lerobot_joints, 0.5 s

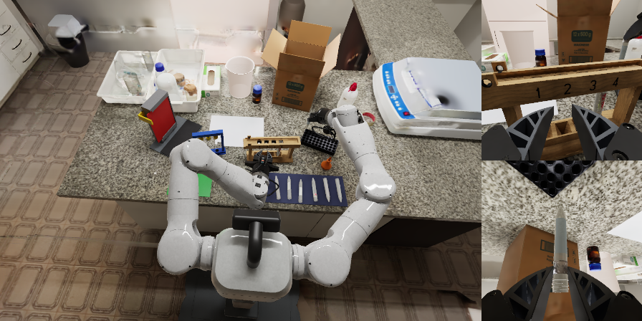R joints 11 -48 -19 -53 -90 -36 -19, 714 -259 174, 69 32 -64, -42 91 0, 16. L joints -18 -84 41 -113 -114 -41 79, 506 -40 105, 96 -11 -26, -12 -99 0, 32. Camera -166 30 1079, 54 3 -84, 8 -100 1
{"right_j1.pos": 11.1, "right_j2.pos": -48.2, "right_j3.pos": -18.5, "right_j4.pos": -53.0, "right_j5.pos": -89.6, "right_j6.pos": -35.6, "right_j7.pos": -18.6, "right_grip.pos": 18, "left_j1.pos": -18.5, "left_j2.pos": -84.1, "left_j3.pos": 40.8, "left_j4.pos": -113.0, "left_j5.pos": -113.6, "left_j6.pos": -41.0, "left_j7.pos": 78.7, "left_grip.pos": 35}

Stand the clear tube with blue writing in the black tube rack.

{"right_j1.pos": 8.8, "right_j2.pos": -49.7, "right_j3.pos": -18.3, "right_j4.pos": -49.8, "right_j5.pos": -88.8, "right_j6.pos": -34.4, "right_j7.pos": -17.2, "right_grip.pos": 0, "left_j1.pos": -19.4, "left_j2.pos": -84.9, "left_j3.pos": 41.5, "left_j4.pos": -112.9, "left_j5.pos": -114.8, "left_j6.pos": -42.0, "left_j7.pos": 78.1, "left_grip.pos": 36}
